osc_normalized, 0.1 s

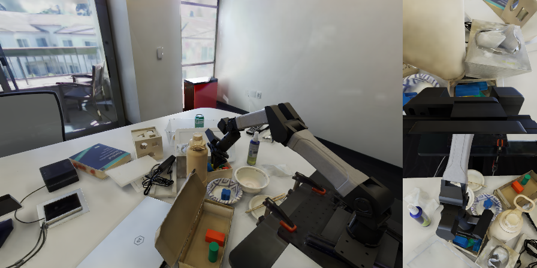R 566 -51 57, 34 55 -76, 88 -47 5, 30. Camera 45 524 637, 65 -60 -47, -67 -74 3

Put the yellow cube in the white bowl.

[-0.004, -0.009, 0.097, 0.000, -0.027, 0.003, 0.33]
